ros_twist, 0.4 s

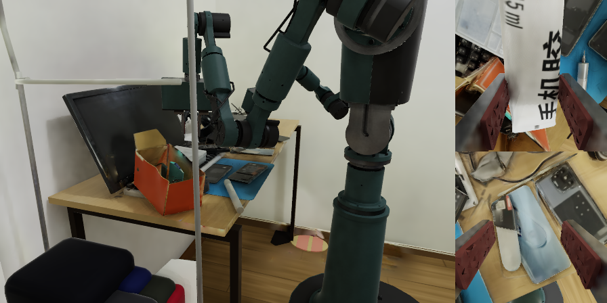R 433 -131 114, 40 -9 -91, -23 -97 0, 48. L 428 263 166, 13 -9 -99, -80 -60 -5, 32. Camera -93 964 381, 48 -83 -30, -87 -50 0

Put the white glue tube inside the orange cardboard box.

right_twist: {linear: {x: 0.000, y: 0.000, z: 0.000}, angular: {x: 0.00, y: 0.00, z: 0.00}}
right_gripper: {position: 0.049}
left_twist: {linear: {x: -0.095, y: 0.163, z: -0.004}, angular: {x: -0.12, y: 0.02, z: 1.30}}
left_gripper: {position: 0.021}
